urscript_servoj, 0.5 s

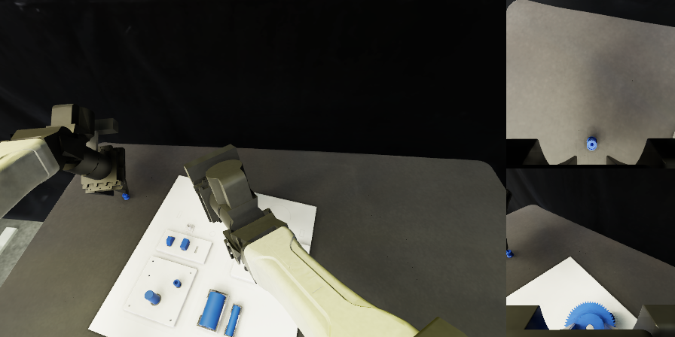R joints 35 128 92 8 -2 -1, 498 104 73, 71 53 -47, 60 -80 0, 30. L joints 12 133 115 -45 -1 -1, 511 359 47, 44 11 -89, 22 -97 -1, 33. Camera 198 -25 569, 62 9 -78, 10 -99 -3
servoj([0.6119, 2.2393, 1.6141, 0.1351, -0.0320, -0.0166]) # right
rq_move(151) # right
servoj([0.2049, 2.3273, 2.0099, -0.7865, -0.0225, -0.0133]) # left
rq_move(140) # left

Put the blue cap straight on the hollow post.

servoj([0.6184, 2.2583, 1.5893, 0.1578, -0.0325, -0.0193]) # right
rq_move(255) # right
servoj([0.2096, 2.3290, 2.0103, -0.7713, 0.0001, -0.0151]) # left
rq_move(142) # left
